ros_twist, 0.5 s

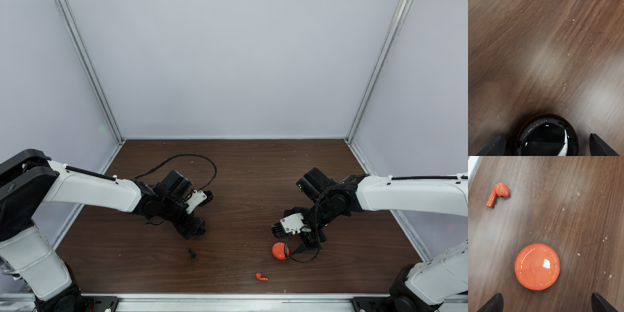R 170 -161 53, -6 50 -86, 95 30 12, 75. L 247 127 17, 25 -43 -87, -80 -59 6, 74. Camera -173 -3 655, 77 1 -64, 0 -100 -1

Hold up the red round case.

right_twist: {linear: {x: -0.009, y: 0.027, z: -0.063}, angular: {x: -0.14, y: 0.15, z: 0.07}}
right_gripper: {position: 0.076}
left_twist: {linear: {x: -0.014, y: 0.015, z: 0.057}, angular: {x: 0.00, y: 0.00, z: 0.00}}
left_gripper: {position: 0.074}
